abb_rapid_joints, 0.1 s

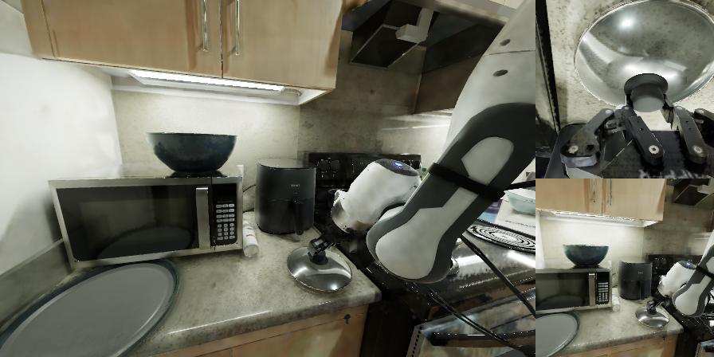R joints 16 24 -11 -136 -12 191 14, 617 76 1, 50 3 -86, -12 99 -4, 41. Camera 264 424 335, 88 -43 -21, -43 -90 3
MoveAbsJ [15.6,24.1,-10.5,-135.9,-12.5,190.8,13.7], vmax, fine, tool0;
g_MoveTo 40.9;

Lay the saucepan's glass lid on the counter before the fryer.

MoveAbsJ [15.3,25.3,-10.3,-135.6,-12.4,193.2,13.9], vmax, fine, tool0;
g_MoveTo 80.4;
